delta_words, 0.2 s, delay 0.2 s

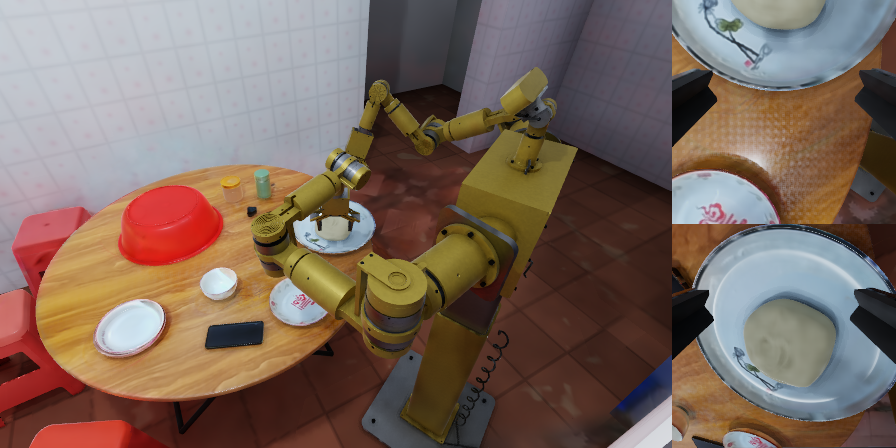R 35 834 1265, -31 95 -10, 95 31 -4, 89. L 0 830 971, -1 93 36, 100 1 -1, 89. Camera 982, 0 64 77, 100 0 0

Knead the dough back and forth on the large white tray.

done
